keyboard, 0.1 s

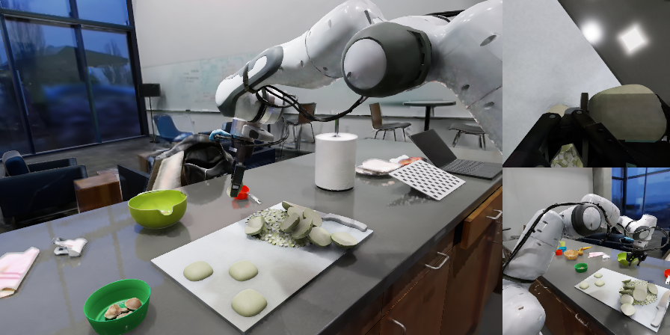R -68 306 869, -24 96 -12, -10 9 99, 62. Camera 429, -1 26 97, 100 4 0

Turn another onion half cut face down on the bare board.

> x14
